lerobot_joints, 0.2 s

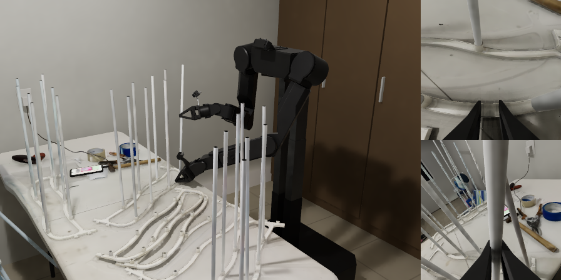R joints 6 13 26 -125 -3 -68 26, 348 -281 303, 84 -52 -17, -54 -78 -32, 10. L joints 25 10 -53 45 15 -4 -16, 430 -186 21, 48 -62 -61, -78 -62 2, 22. Camera 1376 1486 921, -53 -78 -34, -83 56 0
{"right_j1.pos": 6.4, "right_j2.pos": 13.3, "right_j3.pos": 26.1, "right_j4.pos": -125.2, "right_j5.pos": -3.0, "right_j6.pos": -67.5, "right_j7.pos": 25.6, "right_grip.pos": 10, "left_j1.pos": 25.0, "left_j2.pos": 9.5, "left_j3.pos": -53.4, "left_j4.pos": 45.2, "left_j5.pos": 14.8, "left_j6.pos": -4.4, "left_j7.pos": -16.5, "left_grip.pos": 22}

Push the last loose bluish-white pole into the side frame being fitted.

{"right_j1.pos": 6.4, "right_j2.pos": 13.3, "right_j3.pos": 26.1, "right_j4.pos": -125.2, "right_j5.pos": -3.0, "right_j6.pos": -67.5, "right_j7.pos": 25.6, "right_grip.pos": 0, "left_j1.pos": 24.9, "left_j2.pos": 8.9, "left_j3.pos": -53.3, "left_j4.pos": 44.9, "left_j5.pos": 14.8, "left_j6.pos": -4.1, "left_j7.pos": -16.7, "left_grip.pos": 23}
